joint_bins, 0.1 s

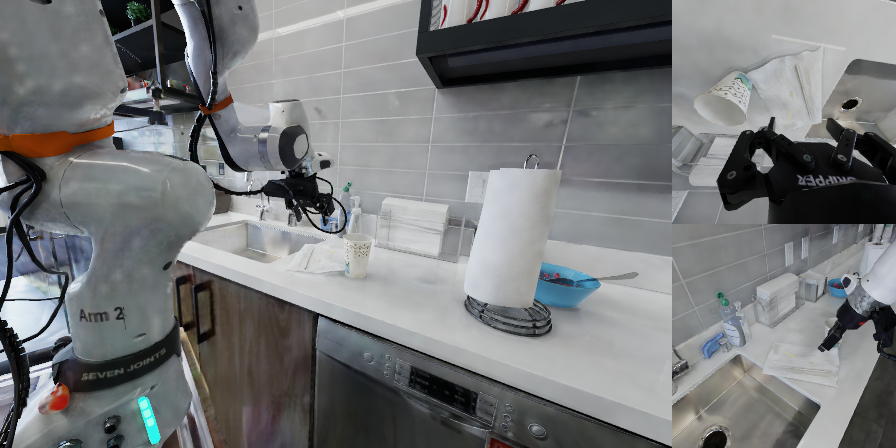R joints 42 -17 -20 -157 -14 167 7, 450 210 140, 39 20 -90, -45 89 0, 88. Camera 11 -430 313, 62 75 -22, 78 -63 5

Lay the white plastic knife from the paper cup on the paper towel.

127 128 129 128 129 128 127 255
